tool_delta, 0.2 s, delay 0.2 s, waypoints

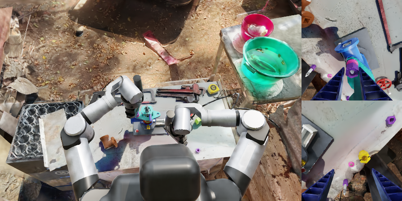R 109 1051 279, 1 100 0, 69 0 -72, 77. L -98 1011 417, 0 100 2, 34 -1 94, 32. Camera 1204, -1 90 44, 100 2 0

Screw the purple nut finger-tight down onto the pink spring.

R500500500500500500499 L500500497500500415499
